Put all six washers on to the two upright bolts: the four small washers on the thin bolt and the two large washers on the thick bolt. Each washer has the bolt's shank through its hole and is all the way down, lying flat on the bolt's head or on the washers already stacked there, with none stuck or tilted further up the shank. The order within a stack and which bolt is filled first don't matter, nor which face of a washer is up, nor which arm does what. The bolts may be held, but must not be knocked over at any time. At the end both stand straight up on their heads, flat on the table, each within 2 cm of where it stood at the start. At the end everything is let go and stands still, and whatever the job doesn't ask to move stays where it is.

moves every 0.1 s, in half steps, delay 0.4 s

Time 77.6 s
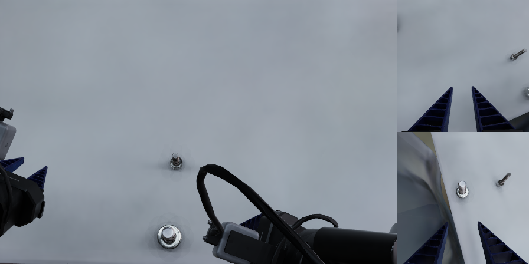C574 R511700264439578518529500596051e601645210 L445693292523577559593500464034e400638195

hold
hold
hold
hold
hold
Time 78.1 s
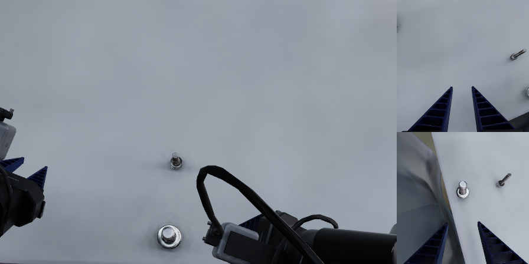C574 R511700264439577518529500596051e601645209 L445693292523577559593500464034e400638195

hold
hold
hold
hold
hold
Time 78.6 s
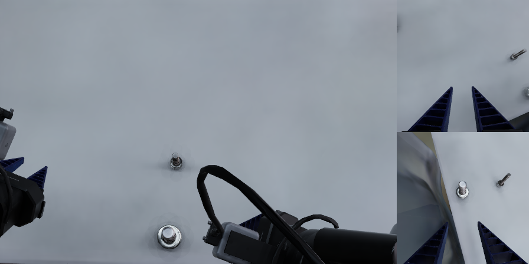C574 R511700264439577518529500596051e601645209 L445693292523577559593500464034e400638195

hold
hold
hold
hold
hold
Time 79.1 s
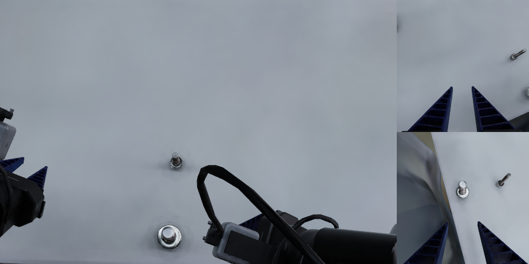C574 R511700264439577518529500596051e601645209 L445693292523577559593500464034e400638195

done
